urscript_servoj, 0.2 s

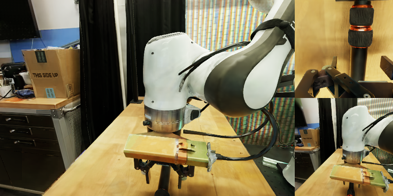R joints 12 6 16 -134 -4 141 116, 459 238 40, 0 -1 -100, 100 8 0, 70. Camera 403 530 360, 28 -91 -30, -96 -28 -4
servoj([0.2101, 0.1069, 0.2713, -2.3403, -0.0750, 2.4675, 2.0224])
rq_move(34)

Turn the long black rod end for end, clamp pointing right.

servoj([0.2121, -0.0533, 0.2821, -2.3796, 0.0041, 2.3556, 1.9765])
rq_move(1)
